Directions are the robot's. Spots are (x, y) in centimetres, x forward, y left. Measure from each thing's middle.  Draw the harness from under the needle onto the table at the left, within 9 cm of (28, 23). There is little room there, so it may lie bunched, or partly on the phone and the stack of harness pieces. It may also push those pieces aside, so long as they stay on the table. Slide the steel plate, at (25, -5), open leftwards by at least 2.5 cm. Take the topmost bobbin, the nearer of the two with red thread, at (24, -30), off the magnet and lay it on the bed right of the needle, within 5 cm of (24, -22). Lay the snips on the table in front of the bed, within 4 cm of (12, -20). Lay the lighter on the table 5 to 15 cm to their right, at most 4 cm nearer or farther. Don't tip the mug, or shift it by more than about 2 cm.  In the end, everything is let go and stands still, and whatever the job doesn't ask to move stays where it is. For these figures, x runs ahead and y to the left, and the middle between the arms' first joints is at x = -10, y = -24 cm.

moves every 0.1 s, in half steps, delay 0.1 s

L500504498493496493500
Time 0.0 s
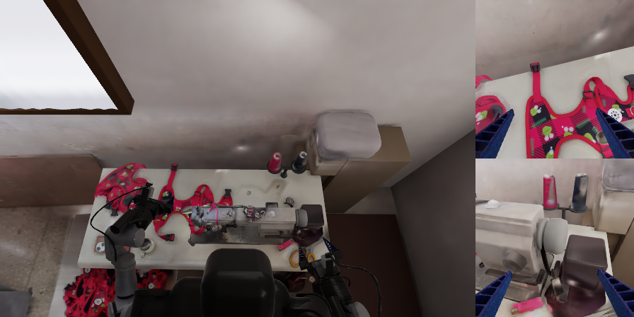C563 R572775294476530592597501525103e586710175 L415775346521559578596502472104e402761236

L498508498484490484500
L496510498472484477500
L496512496465478472500
L498512498463474472500
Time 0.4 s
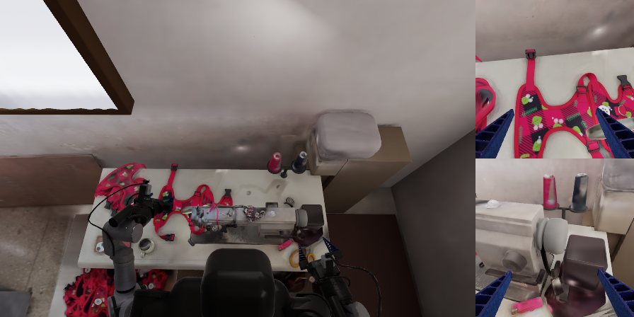C563 R572775294476530592597501525103e586710175 L414777345523568570597485483104e401760241

L500514498461472471500
L502518500461468473500
L504524502461466475500e482470548
L504530502462464480500e479468542
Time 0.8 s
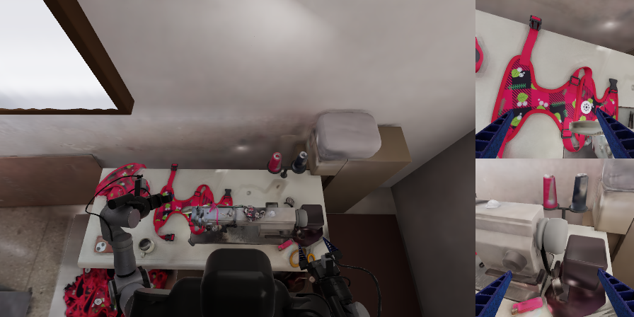C563 R572775294476530592597501525103e586710175 L415781344525581554592463513104e400756254

L502534500462462484500
L506538503463458486500
L507540507465456488500e499478540
L511546505467454490500e498476536
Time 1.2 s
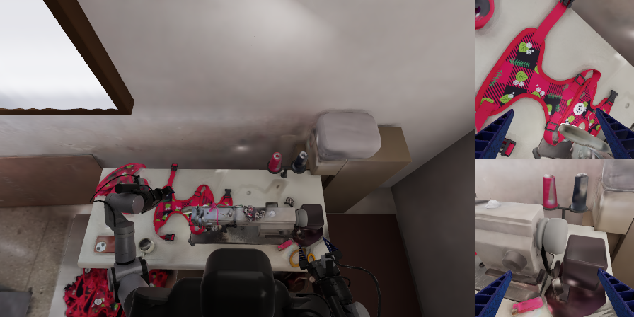C563 R572775294476530592597501525103e586710175 L415789344522590537577461550104e399752263

L503546506466454494500
L509548507468452496500
L513546506470452499500
L514546502472452503500e514482536
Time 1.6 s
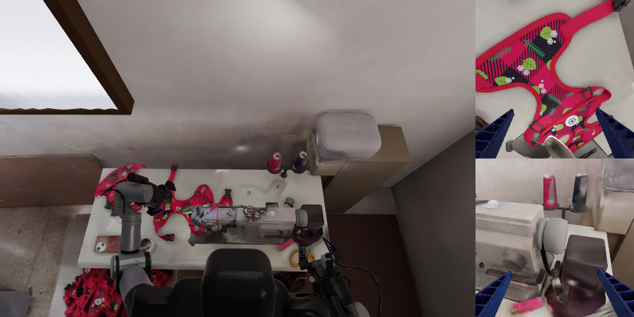C563 R572775294476530592597501525103e586710175 L416798346515596522551474582104e402749270

L512542503473450505500e512478536
L506538499475452511500
L511532495477454511500
L513522495483466508500
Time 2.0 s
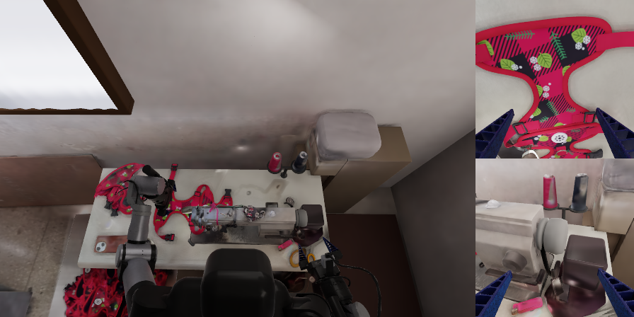C563 R572775294476530592597501525103e586710175 L418807345505600507517492598104e407746277

L509514495489476507500
L504508496494488503500e497488510
L504502498e489488505
L494498501
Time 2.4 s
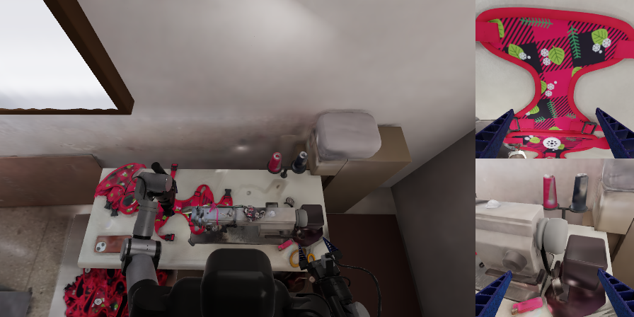C563 R572775294476530592597501525103e586710175 L420809344501600500503500600104e410745281

hold
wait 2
L502524500500500502495
L506548499500500502495
L511558495
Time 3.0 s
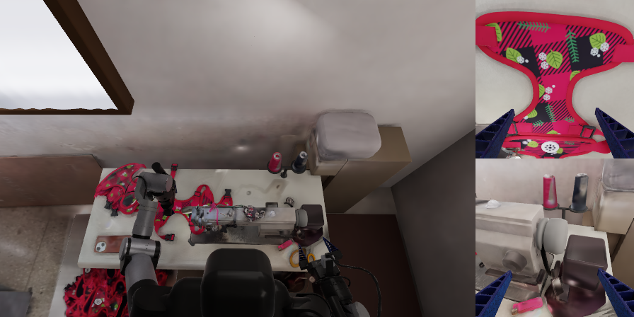C563 R572775294476530592597501525103e586710175 L420812345500600501502499600101e410744281

L509558493
L507544493
L505534492e498502498
L502524496e494498499
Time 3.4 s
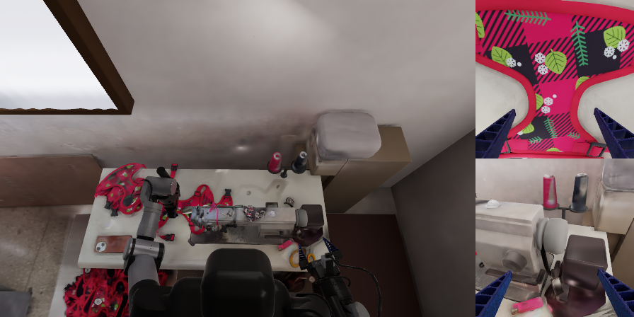C563 R572775294476530592597501525103e586710175 L422822345500600500502500600099e412746281

L498518498
L500508500500500500460
L502502500500500500460
L502500500500502500460
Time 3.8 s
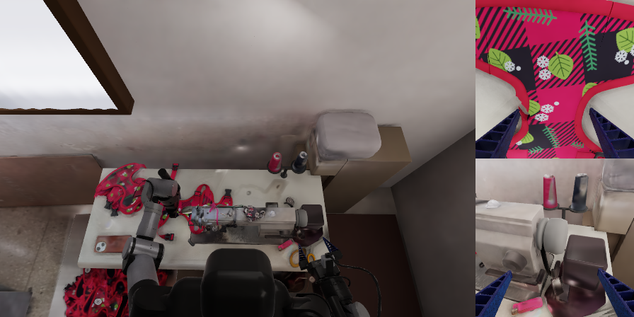C563 R572775294476530592597501525103e586710175 L421825344500600500502500600085e412746281

L502500498500502498460
L502502498500500500460
L500504496500500500460
L500502498500500500460
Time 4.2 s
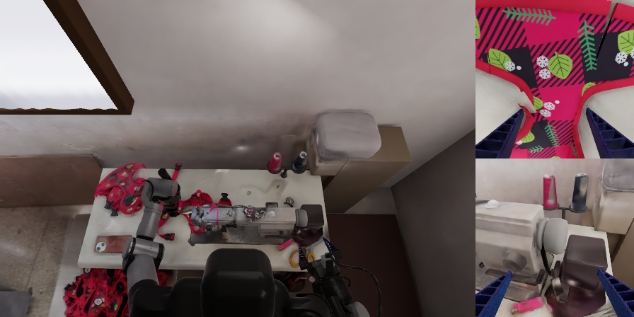C563 R572775294476530592597501525103e586710175 L421824345500600500503500600079e412746281

L500502498500500500460
L500500500500500500460
L500500500
hold
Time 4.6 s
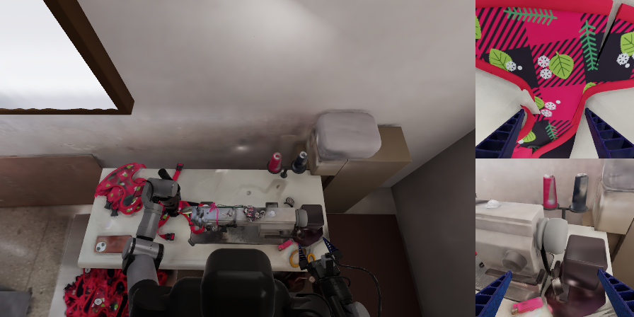C563 R572775294476530592597501525103e586710175 L421825344500600500503500600077e412746280

hold
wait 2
L494490501
L488478501
L473462505501500506490
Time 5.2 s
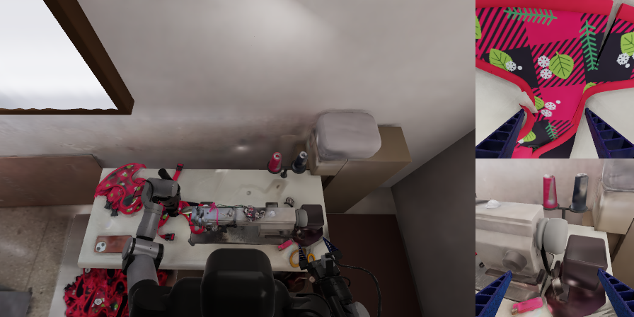C563 R572775294476530592597501525103e586710175 L421824344500600500503500600077e412746280

L463454508500500514490
L451452509502500518490
L446452512502500520490
L432458512502500518490
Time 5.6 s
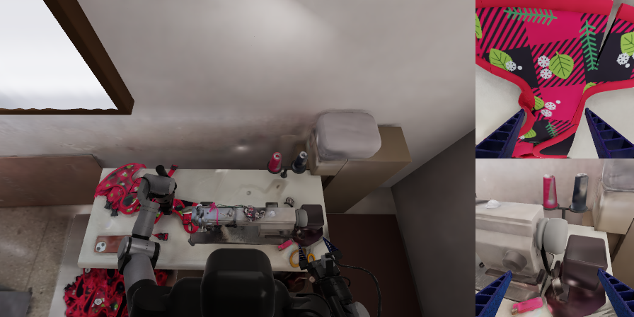C563 R572775294476530592597501525103e586710175 L413815345490600499503501600077e408743281

L428460514502500516490e467464508
L418466511500500514490e465462506
L418472513501500510490
L418478509501500506490
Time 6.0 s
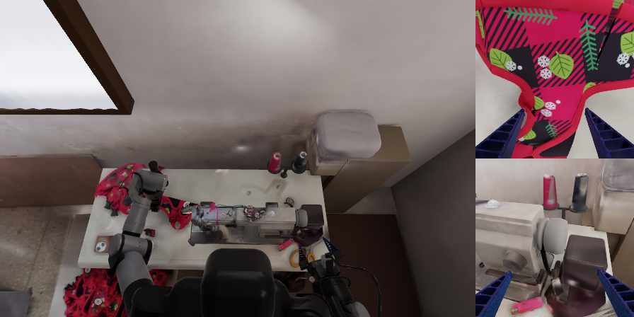C563 R572775294476530592597501525103e586710175 L398809347480598500503501600077e403737282

L419480507504500504490
L421484505508500503490
L423488501510502503490
L424494495509502505490
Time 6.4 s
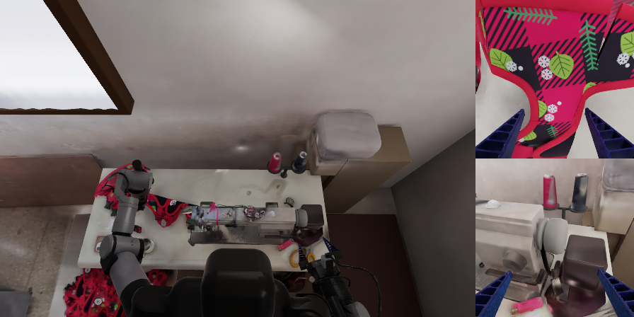C563 R572775294476530592597501525103e586710175 L382805348476597504505497600077e398733281

L430492498509504505490
L438494495508506503490
L442494495508506503490
L444496494508506503490
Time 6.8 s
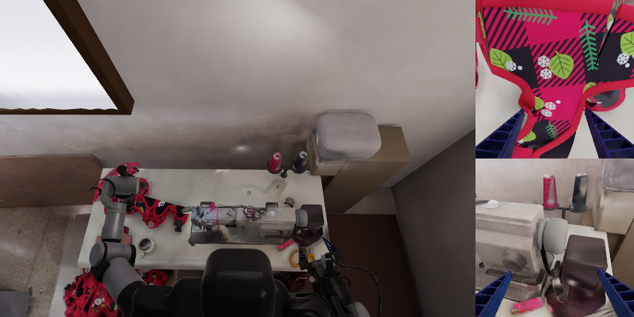C563 R572775294476530592597501525103e586710175 L368805347474596511509491599077e391732276

L446496494506508503490
L468498496
L488498499
hold
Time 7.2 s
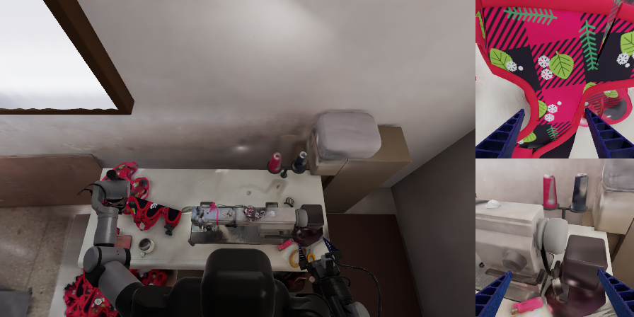C563 R572775294476530592597501525103e586710175 L360804346473595515513489598077e388732273

hold
hold
hold
hold
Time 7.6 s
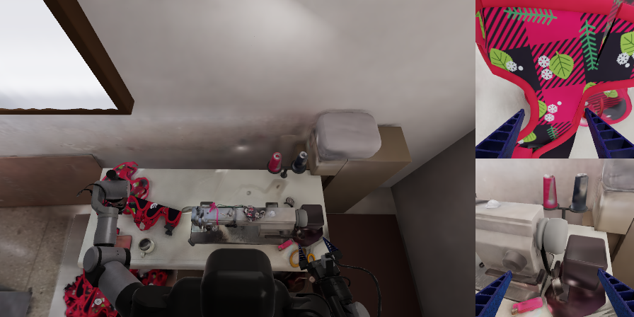C563 R572775294476530592597501525103e586710175 L360804346473595515513489598077e388732273

hold
hold
hold
hold
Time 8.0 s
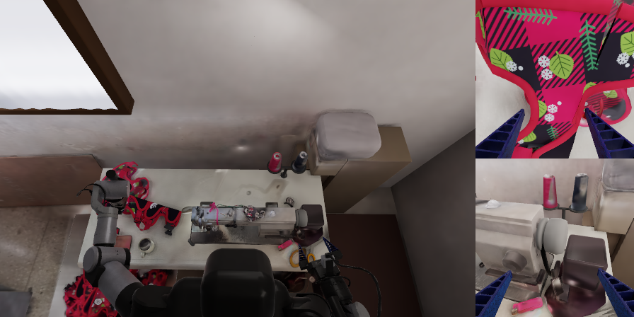C563 R572775294476530592597501525103e586710175 L360804346473595515513488598077e388732272

hold
hold
hold
L496510479498500496490
L491520459497502494490
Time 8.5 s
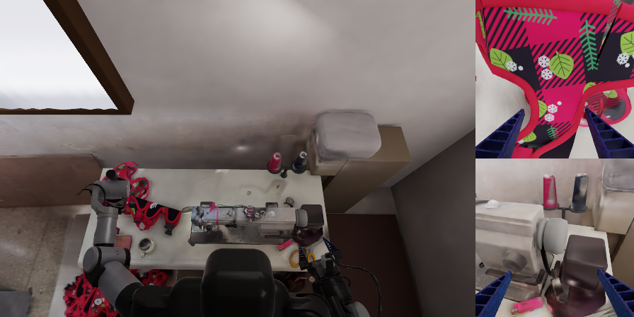C563 R572775294476530592597501525103e586710175 L360804346474595515513488598077e388732272

L487532454497504494490
L492538461497504492490
L493542473497502492490
L494542485497500494490
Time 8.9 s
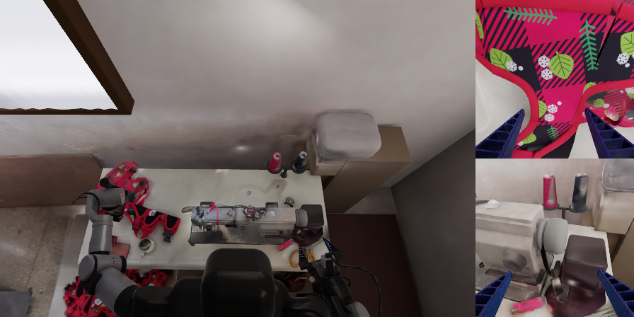C563 R572775294476530592597501525103e586710175 L358810338479597514515489598077e385734267

L501538492499498494490
L504532496499500494490
L504518498498500496520
L504506500498500500520
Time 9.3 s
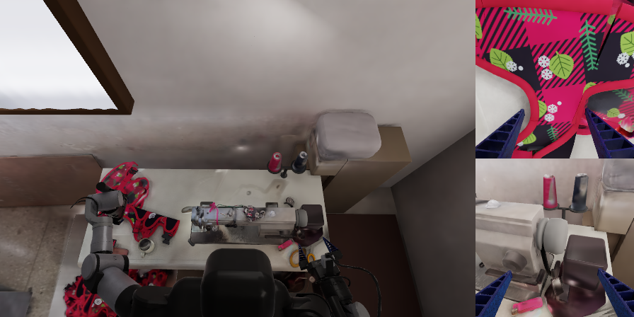C563 R572775294476530592597501525103e586710175 L357817337483598513514489598078e386735267

L506502501500500500516
L506504499
L504504498
L502502498
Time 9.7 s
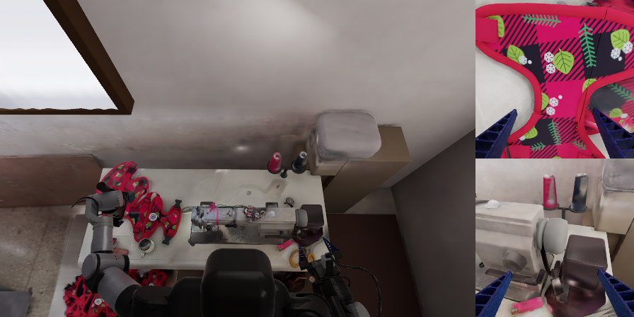C563 R572775294476530592597501525103e586710175 L357817337483598513514489598096e387735268

L504502500
hold
hold
hold
